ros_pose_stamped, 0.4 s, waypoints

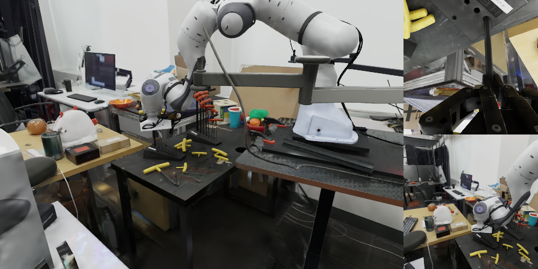R 734 52 161, 46 -56 -69, 77 64 -1, 11. Camera -63 1025 594, 44 -82 -37, -88 -47 -1
pose: {position: {x: 0.7340, y: 0.0518, z: 0.1610}, orientation: {x: 0.388, y: 0.834, z: -0.169, w: 0.355}}
gripper: {position: 0.0108}

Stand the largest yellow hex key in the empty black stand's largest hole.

pose: {position: {x: 0.7296, y: 0.0570, z: 0.1599}, orientation: {x: 0.383, y: 0.824, z: -0.177, w: 0.378}}
gripper: {position: 0.0000}
